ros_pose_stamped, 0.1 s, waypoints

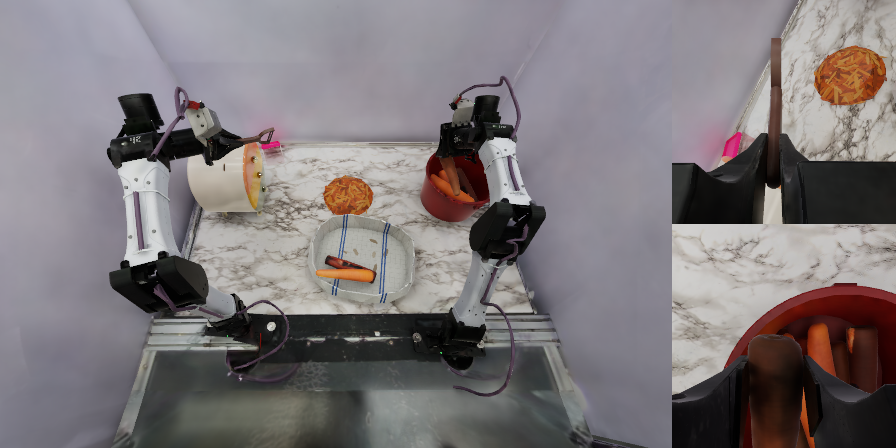R 559 -298 205, 69 20 -70, 28 -96 0, 39. L 374 290 381, 58 -79 -22, -79 -46 -41, 10. Camera -110 16 853, 49 3 -87, 7 -100 0
right_pose: {position: {x: 0.5593, y: -0.2975, z: 0.2055}, orientation: {x: -0.912, y: -0.129, z: -0.386, w: 0.055}}
right_gripper: {position: 0.0390}
left_pose: {position: {x: 0.3735, y: 0.2905, z: 0.3815}, orientation: {x: 0.606, y: -0.495, z: 0.603, w: 0.156}}
left_gripper: {position: 0.0095}

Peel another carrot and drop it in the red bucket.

right_pose: {position: {x: 0.5653, y: -0.3197, z: 0.2007}, orientation: {x: -0.903, y: -0.194, z: -0.384, w: 0.002}}
right_gripper: {position: 0.0000}
left_pose: {position: {x: 0.3445, y: 0.2892, z: 0.3546}, orientation: {x: 0.656, y: -0.445, z: 0.558, w: 0.243}}
left_gripper: {position: 0.0000}
